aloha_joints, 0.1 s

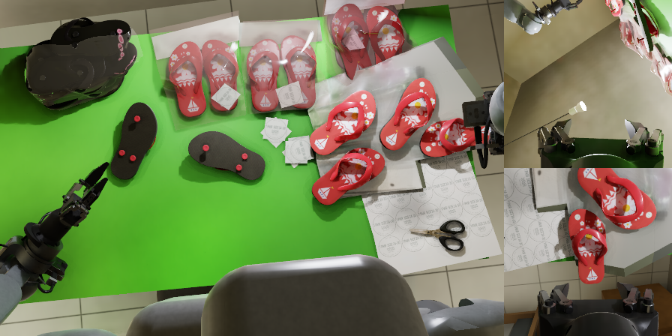R joints 39 -1 -94 110 -13 -28 -67, 350 -499 142, 10 -22 -97, 99 -1 10, 76. L joints 65 -28 27 -73 65 16 -82, 329 264 161, 61 -75 26, 53 14 -84, 81. Camera 114 0 1339, 16 -2 -99, -10 -100 0
[1.129, -0.480, 0.466, -1.275, 1.132, 0.278, -1.432, 0.91, 0.689, -0.019, -1.639, 1.919, -0.219, -0.487, -1.168, 0.85]

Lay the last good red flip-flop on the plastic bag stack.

done
